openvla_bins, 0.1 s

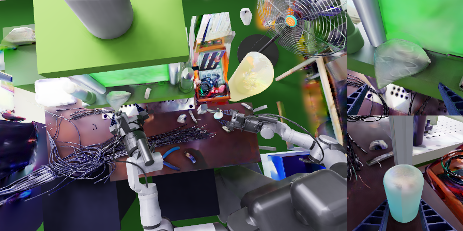R 265 2 1292, -90 -23 38, 29 -95 10, 41. L -211 -25 945, -38 -74 55, 90 -44 4, 103. Camera 1316, 0 -10 -99

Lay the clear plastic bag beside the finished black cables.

128 128 129 128 128 128 0 126 128 129 128 127 125 255
